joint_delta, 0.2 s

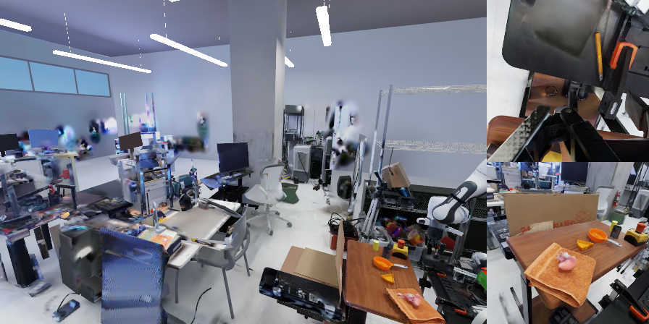R joints -4 2 -25 -157 20 153 -66, 326 -165 75, -1 17 -99, -34 93 16, 52. Camera 747 1379 888, 46 -86 -22, -88 -47 0

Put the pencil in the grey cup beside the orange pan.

R492496498494519498427499
